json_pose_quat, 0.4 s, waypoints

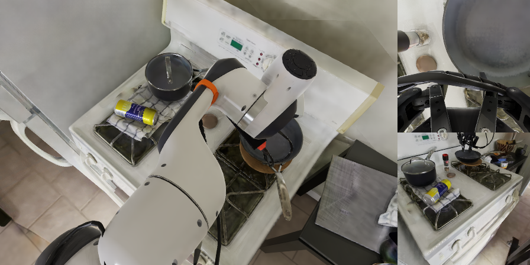R 734 -75 141, 11 16 -98, -41 -89 -19, 49. Camera 328 -118 827, 40 21 -89, 47 -88 1
{"arm": {"position": [0.734, -0.075, 0.141], "rotation": [0.089, -0.972, 0.214, -0.038], "gripper": 0.049}}

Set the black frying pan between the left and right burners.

{"arm": {"position": [0.713, -0.209, 0.134], "rotation": [0.150, -0.951, 0.267, -0.041], "gripper": 0.042}}
